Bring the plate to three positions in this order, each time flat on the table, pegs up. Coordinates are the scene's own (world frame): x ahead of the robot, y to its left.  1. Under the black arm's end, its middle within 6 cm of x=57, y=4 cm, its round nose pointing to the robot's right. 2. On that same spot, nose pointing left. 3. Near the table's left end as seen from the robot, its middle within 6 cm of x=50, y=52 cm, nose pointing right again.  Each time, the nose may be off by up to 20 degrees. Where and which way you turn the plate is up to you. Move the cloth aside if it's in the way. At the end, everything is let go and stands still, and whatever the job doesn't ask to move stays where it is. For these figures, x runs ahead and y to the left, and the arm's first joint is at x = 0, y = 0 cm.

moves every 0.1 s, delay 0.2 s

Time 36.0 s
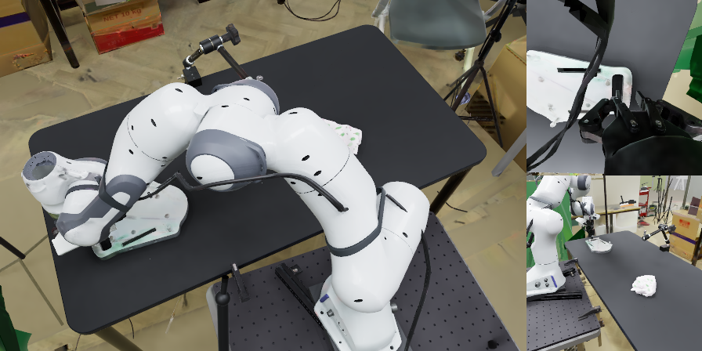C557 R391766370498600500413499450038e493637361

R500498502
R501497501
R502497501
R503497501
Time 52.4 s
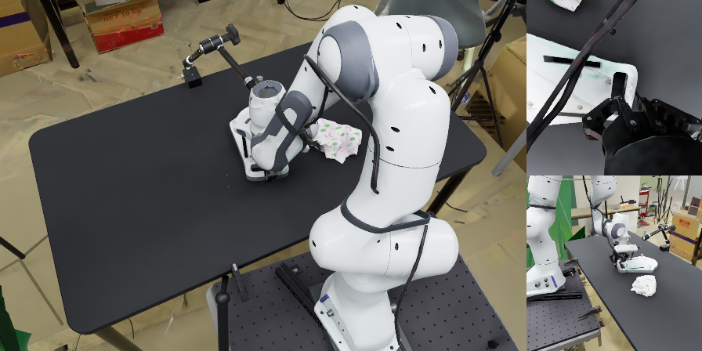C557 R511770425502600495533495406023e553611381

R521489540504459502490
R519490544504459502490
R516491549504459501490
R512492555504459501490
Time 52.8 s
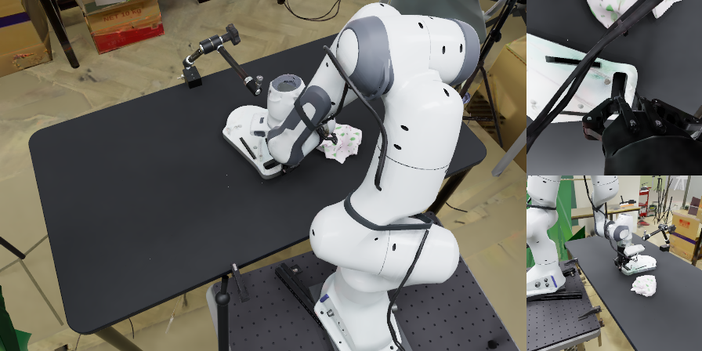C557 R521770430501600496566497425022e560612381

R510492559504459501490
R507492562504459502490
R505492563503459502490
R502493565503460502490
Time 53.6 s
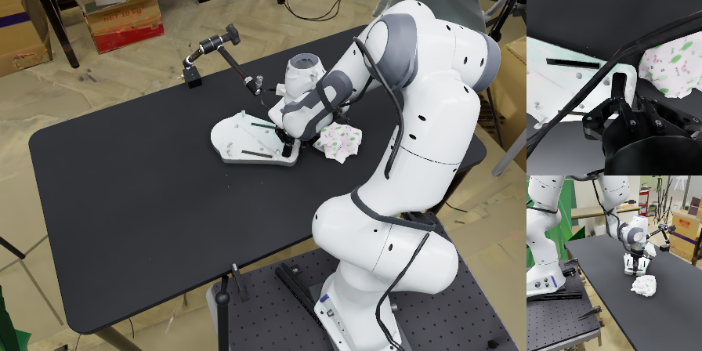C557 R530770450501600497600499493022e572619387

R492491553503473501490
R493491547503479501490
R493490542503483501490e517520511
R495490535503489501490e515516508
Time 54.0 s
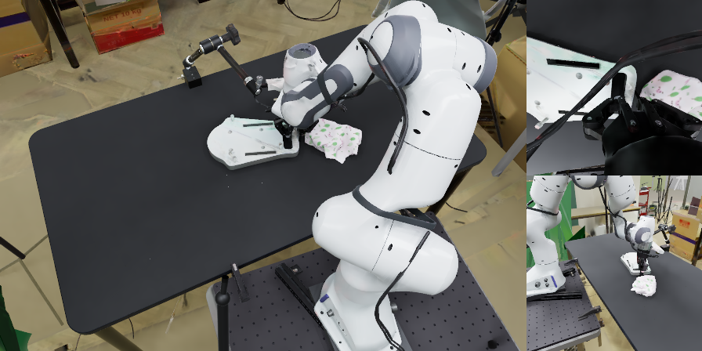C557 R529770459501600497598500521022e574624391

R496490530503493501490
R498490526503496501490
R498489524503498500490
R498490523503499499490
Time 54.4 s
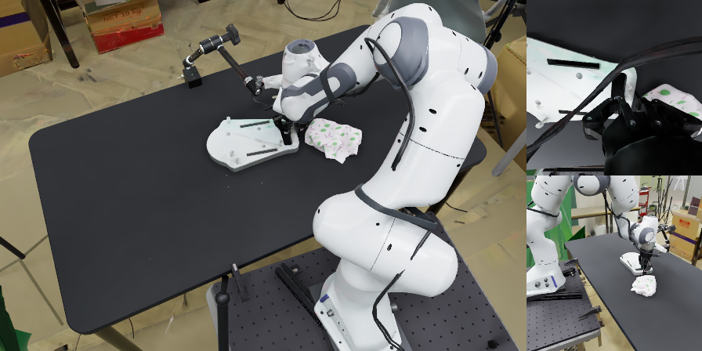C557 R528770462500600497596501529022e577627393

R498492523503499499490
R498494521503499500490
R499497519e511511505
R499500518e512513505
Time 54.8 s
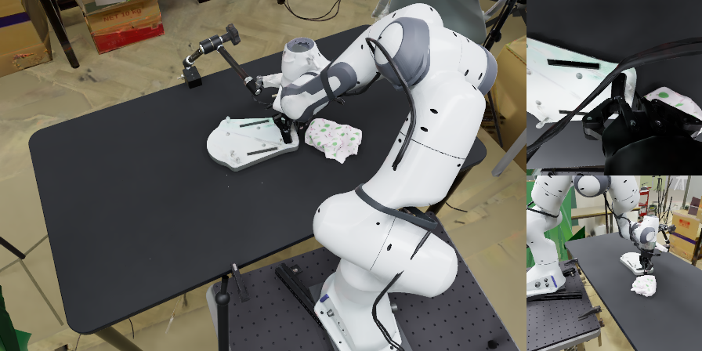C557 R527770464500600498595501530022e578628393

R500501516
R500504514
R500505514502502499490
R500503514502503499490e506511505
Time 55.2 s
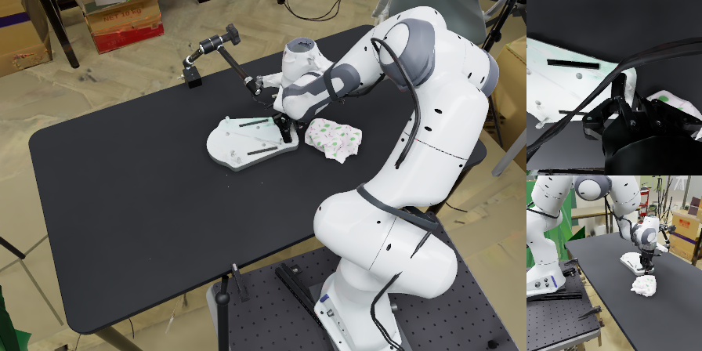C557 R527771465499600498595502532022e580629394

R500503513502503499490e506511505
R501503513502503499490
R501503513502503499490
R501503513502503499490
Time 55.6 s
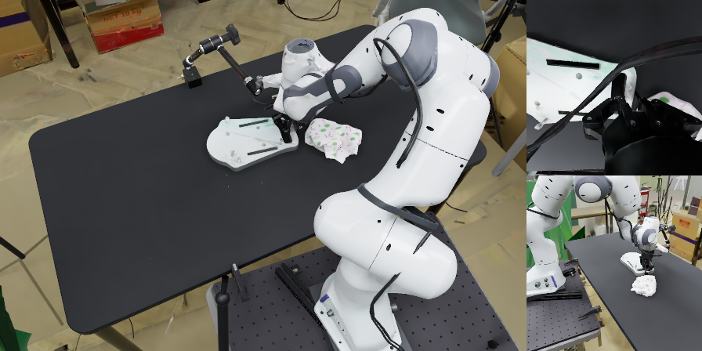C557 R527771465499600499594501533022e581631394

R501503512501503499490
R501503511501503499490
R501503510501503500490
R501503507
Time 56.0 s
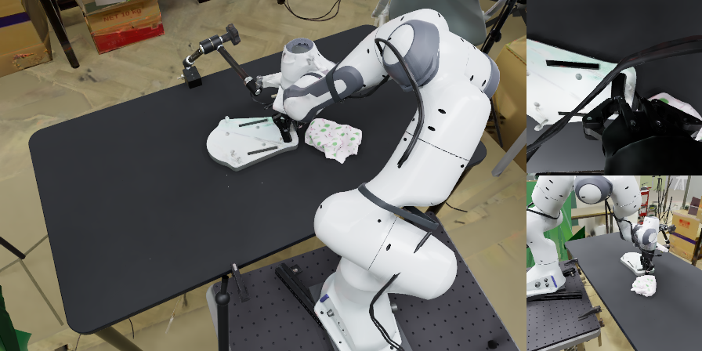C557 R527771466500600500595500532022e582631395

R500500500500500500490
R500500500
hold
hold
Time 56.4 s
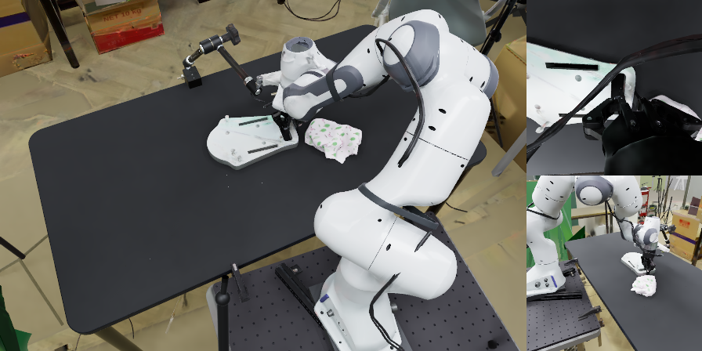C557 R527771467500600500595500532022e582632395

R500500499500500500516
R500501499500500500516
R500501499500500500516
R500502498500499500510
R499504495e508506501
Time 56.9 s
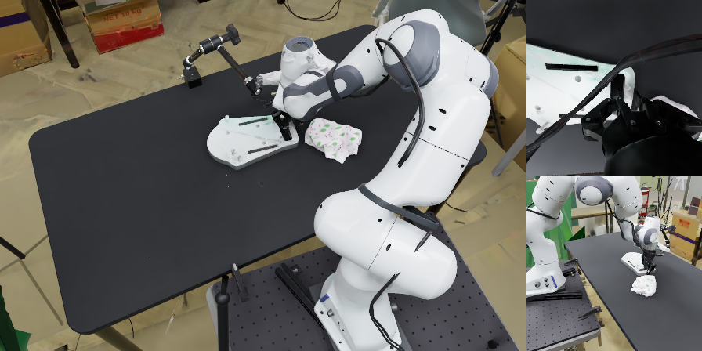C557 R527771468500600501595500531036e582632395

R499505495e509507501
R499505495
R500504496
R501502497
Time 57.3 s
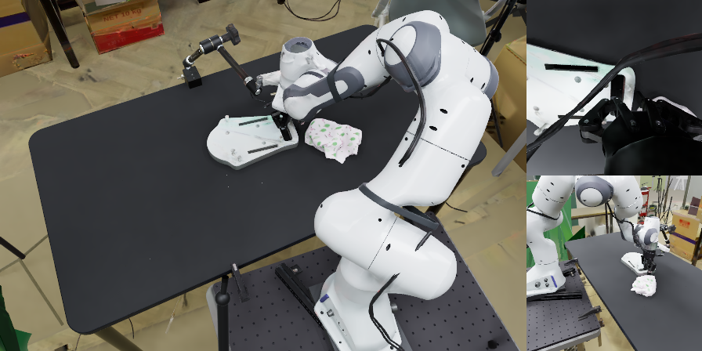C557 R527772468500600501595499532038e583633396

R500500498
R500500498
R500500498
R501500498
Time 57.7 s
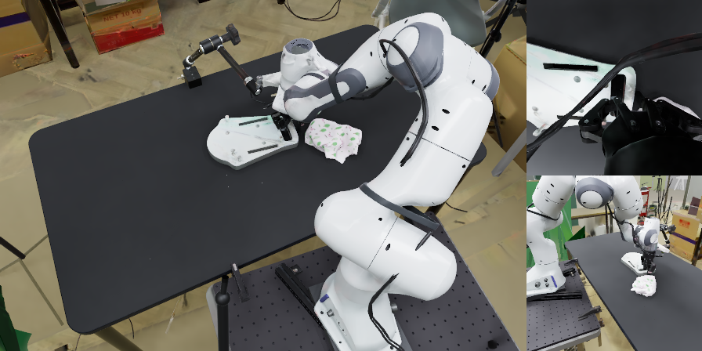C557 R527772468500600501595500532038e584634396

hold
hold
hold
hold
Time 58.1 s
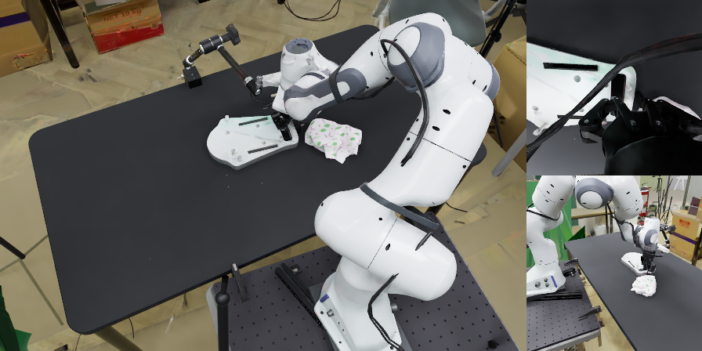C557 R527773468500600500595500532038e584634396

hold
R500500499500500500462
R500500499500500500462
R500500499500500500464
R501501499499500500473
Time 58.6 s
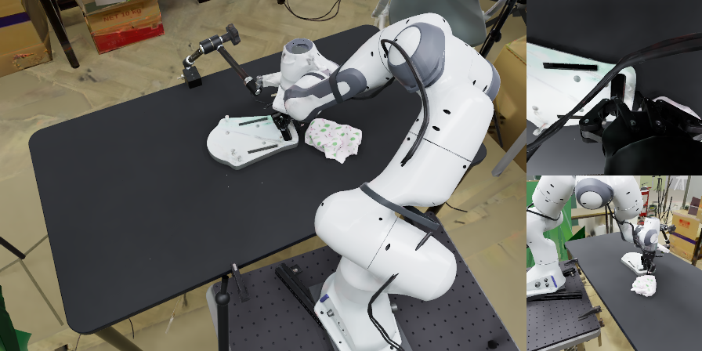C557 R527772468500600500595500532027e584634396

R501501498499500500479
R501501498499500500479
R501501498499500500478
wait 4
R501493498
R501485498
R502482494499503500490
R503479491500505500490
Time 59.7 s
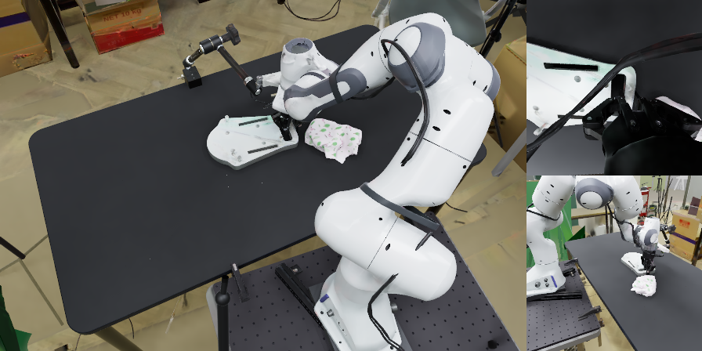C557 R527772467500600500595500531022e585634396

R505477484501511500490
R506476477502516500490e501470477
R506475466503523499490e496461472
R504474459504529499490
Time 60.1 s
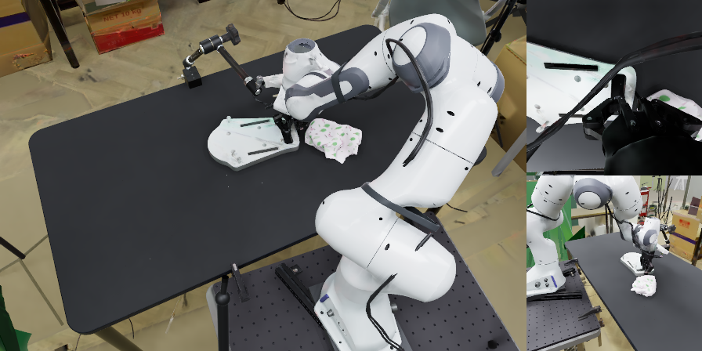C557 R529772462499600496597502524022e586633394

R497474453505534498490
R491474449506538498490
R481475448507540498490
R474476448507541498490
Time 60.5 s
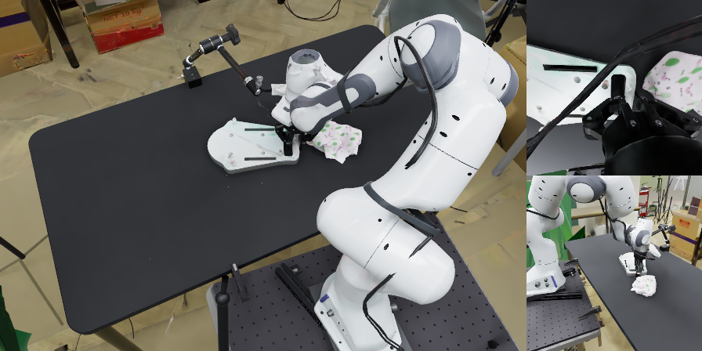C557 R529772447499600493600501495022e586627389

R464478451507542497490
R457480454507542497490
R449482459508541497490
R443484463508540497490e429468479
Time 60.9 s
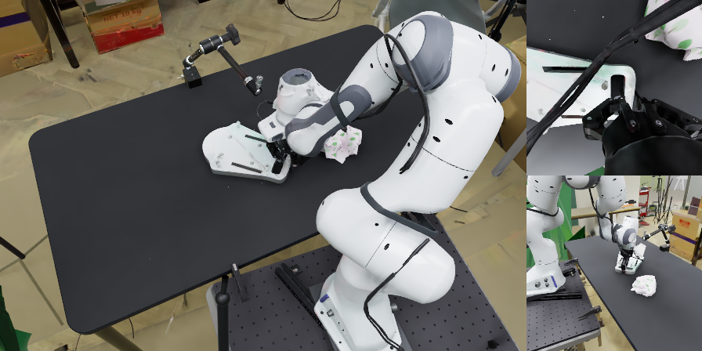C557 R520771428499600492590498457022e578619385

R438485468508539497490e429473481
R435485472508538498490
R431484477508537498490
R430484480508536499490
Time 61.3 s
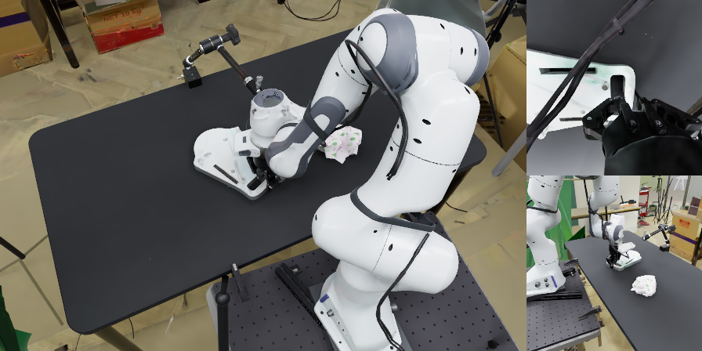C557 R502771412500600493568494427022e563615385

R428485484508535500490
R425486488507534500490
R421486493507534501490
R418487495507533501490e448502485
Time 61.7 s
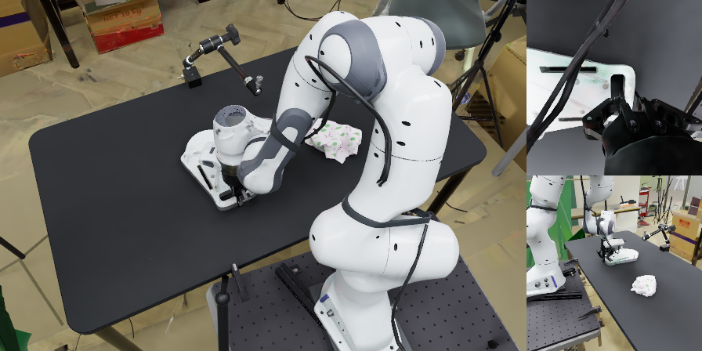C557 R483771400502600494540494409022e547615383

R414488498506533501490e448506486
R411488498506532501490
R408488499505531502490
R407488500505531502490
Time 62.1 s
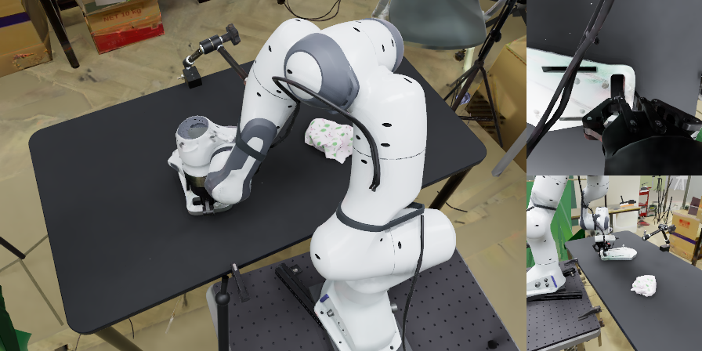C557 R462770394502600496509496400022e533617381

R405489501505530502490
R404489501504530502490
R402489501504530502490
R401489501504531502490
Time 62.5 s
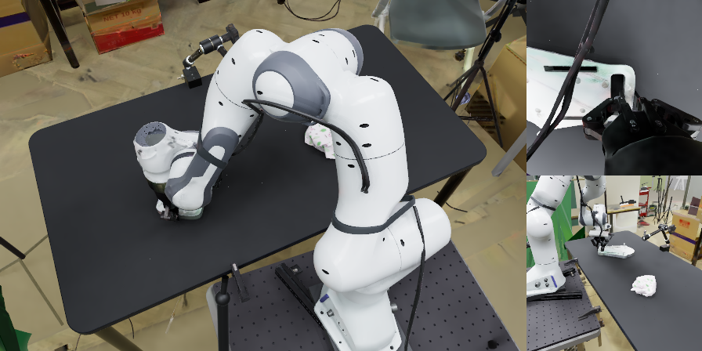C557 R440770390502600497478497402022e520623379

R400489503504531502490
R399488503504532502490
R398487505503532503490e448541475
R397487506503533503490e448546472
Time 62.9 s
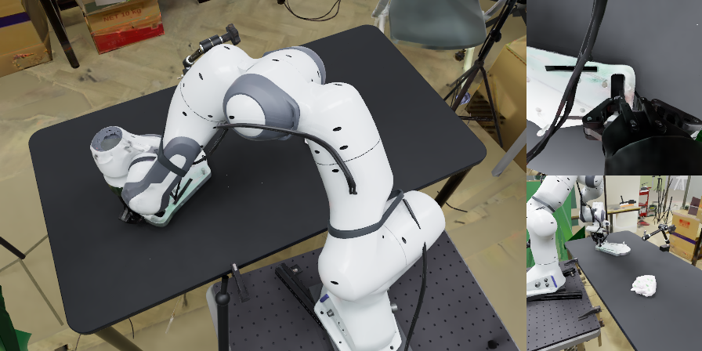C557 R417771388503600498450499413022e507632376

R401486507503532503490
R405485506504531503490
R414485506503528503490
R422484507503525503490
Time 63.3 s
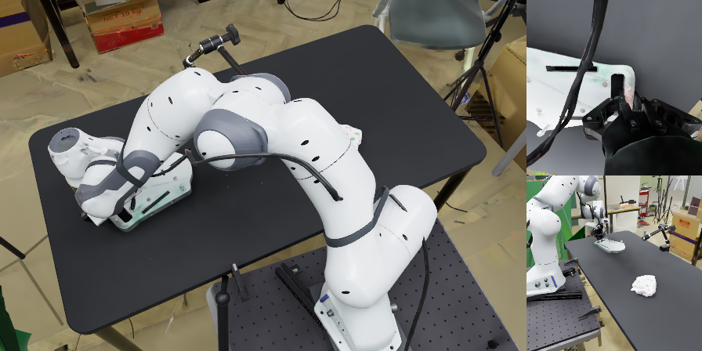C557 R395772388503600498426501432022e494645371

R433483508503521503490
R442483508503518504490
R455483507503513504490
R465483505503508504490
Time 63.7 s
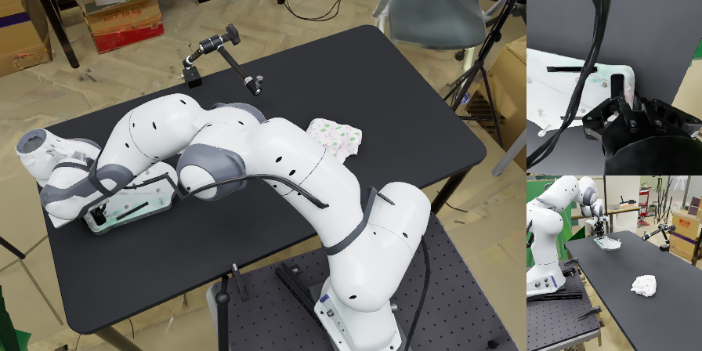C557 R380772389504600498414502449022e487658366

R473483504503505504490
R477483503503503504490
R479484502503503504490
R480486501503502504490
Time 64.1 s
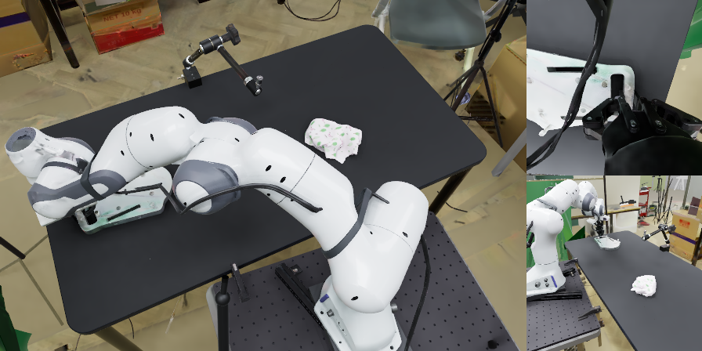C557 R377772390504600498411502454022e484664364

R481487501502502504490
R485490501502501503490
R488492502501501503490
R491493503
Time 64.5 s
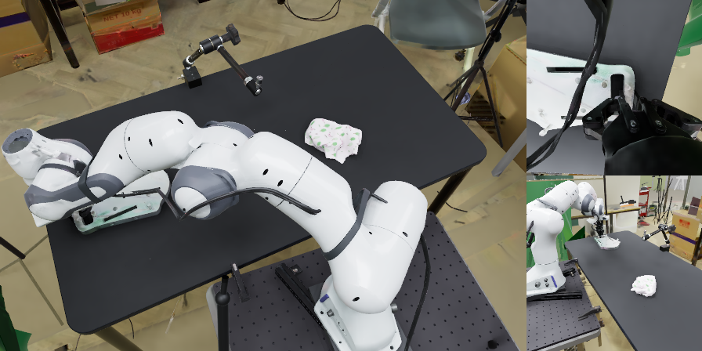C557 R374772389502600499411502455022e484666363

R492496503
R492498503
R492498503
R492498503
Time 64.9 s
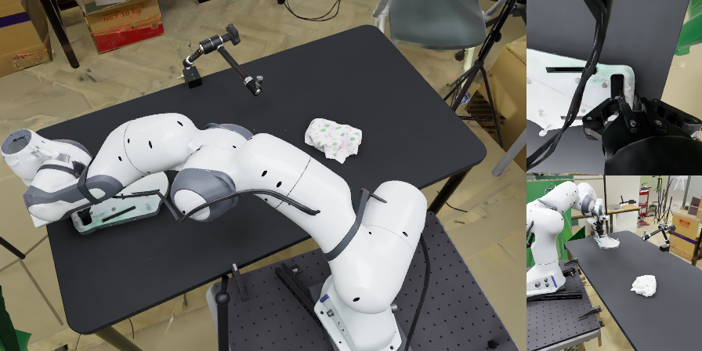C557 R374772389502600499411501455022e483667362

R493498503
R493498502
R493498502
R493498502
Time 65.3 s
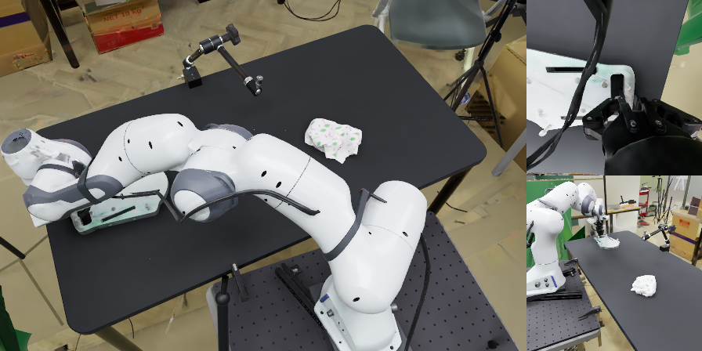C557 R373772389502600499411501455022e483668362

R494498502
R494498502
R495498502
R496498501
R497498501
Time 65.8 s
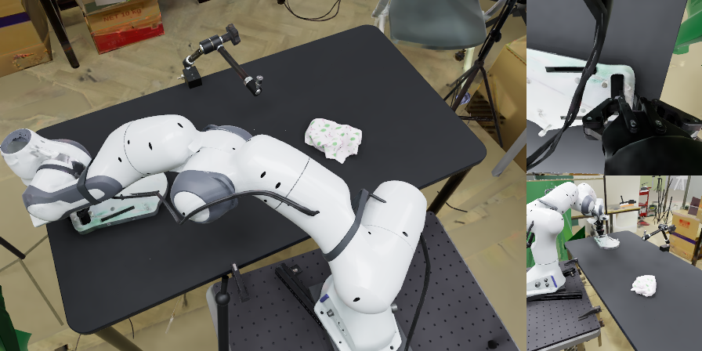C557 R373772390501600499410501456022e483668362

R498498501
R498498501
hold
hold
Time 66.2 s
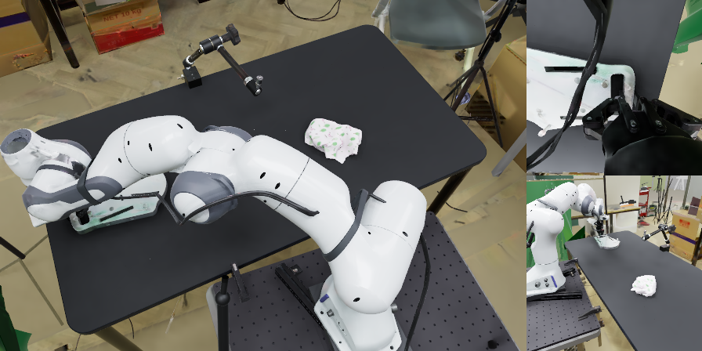C557 R372772390500600500410500456022e483668362

hold
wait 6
R501500499500500500516
R501501499500500500516
R501501499500500500516
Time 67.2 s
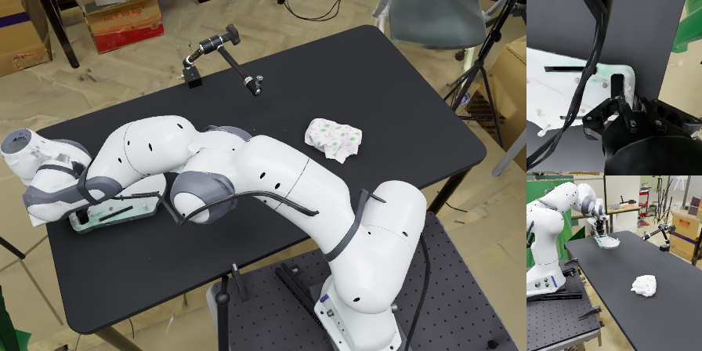C557 R371772390500600500410500456022e483668362

R505503498500500498510
R510501497500500497500
R512499497499500496500
R512485497499500496500
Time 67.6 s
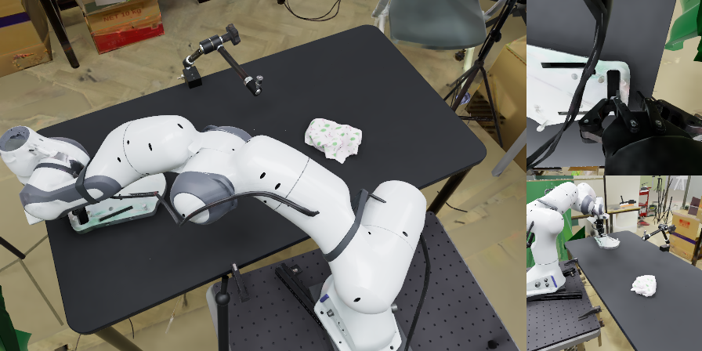C557 R369769390497600501410497456038e483668362

R512471497499500496500
R513460496499500496500
R515454495499500495500
R519463493498500494540
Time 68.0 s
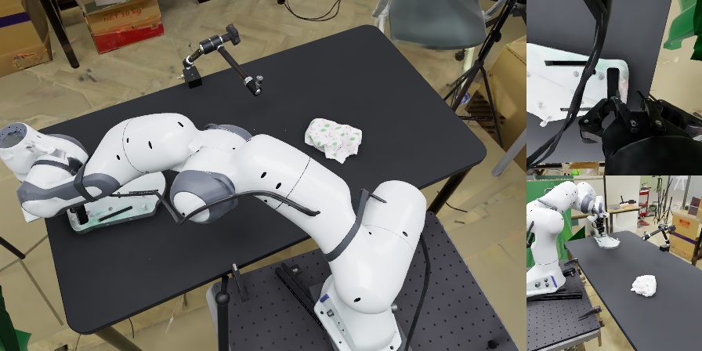C557 R367763391495600501410496456038e483665362

R522474493498500494540
R523491494498500493540
R523502495498500493535
R523509495498500494527
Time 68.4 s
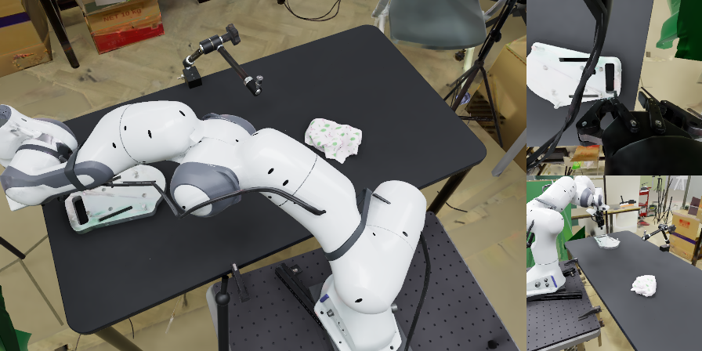C557 R366750391494600502411496455057e484659361

R521510495498500494519
R521509496498501494511
R518507497498501495500
R513504497499501496500
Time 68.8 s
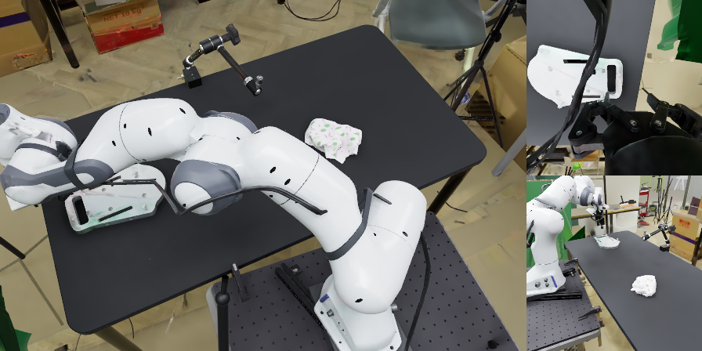C557 R368751390497600501411498455084e485657361

R508502498
R503500498
hold
hold
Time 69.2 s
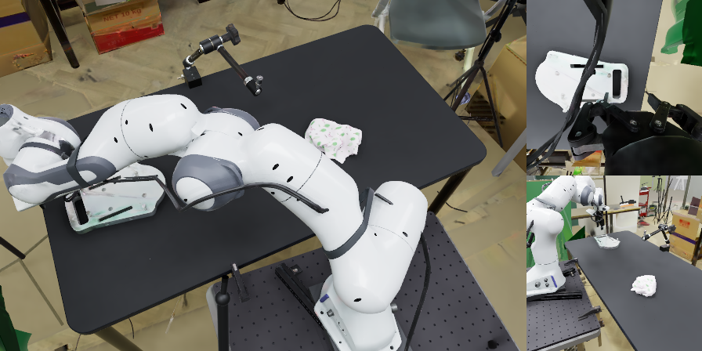C557 R372752390501600500410500456084e485656362

R498501502
R498501502
R498501502
R498501502
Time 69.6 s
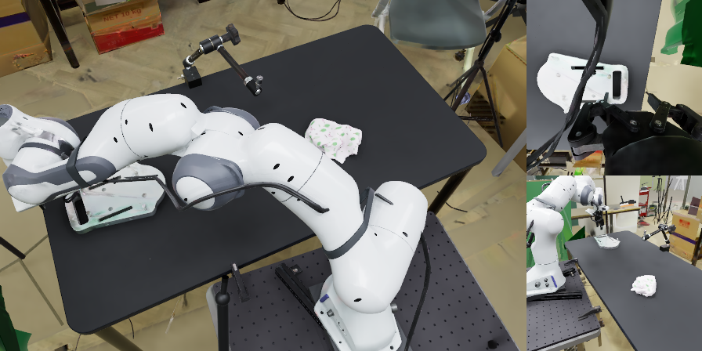C557 R372752389501600500410501456084e486655362

R498501502
R498501502
R498501501
R498501501
R498501500
R498501500
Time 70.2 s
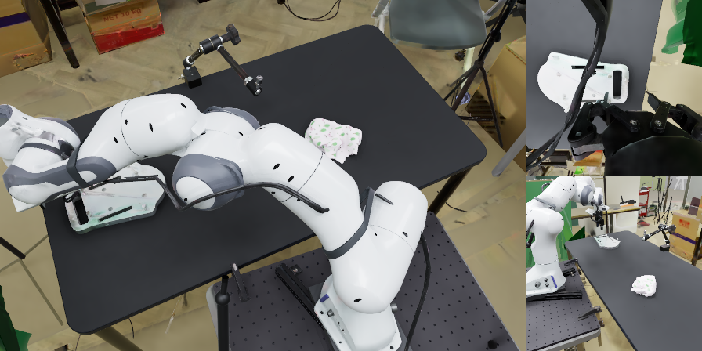C557 R372752389501600500410501456084e485655362

R498501500
R498501501
R498501501
R498501501
R498501501
R499502501
R499502501
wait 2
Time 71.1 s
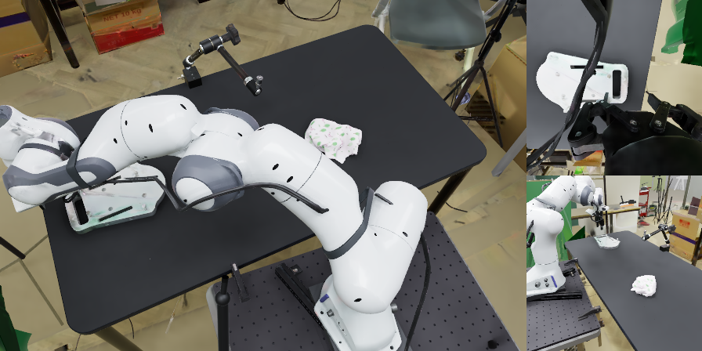C557 R372752390501600500410501456084e485656362

done
